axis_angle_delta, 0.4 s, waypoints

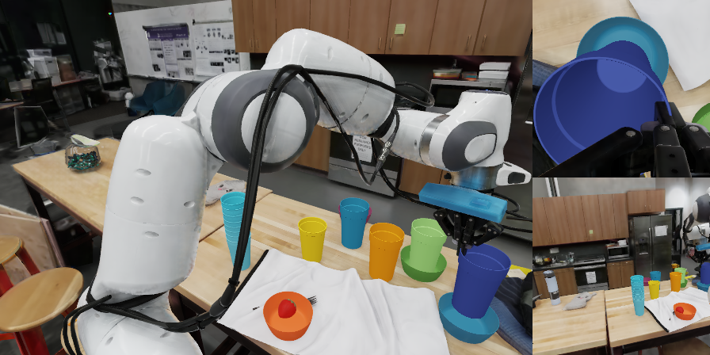R 539 -373 200, -4 -9 -100, 35 93 -10, 3. Camera -131 -300 660, 76 48 -43, 51 -86 -5

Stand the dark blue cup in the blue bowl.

position: 0.3 -0.4 -3.0; rotation: -0.79 0.51 0.34 0.2; gripper: 0.0
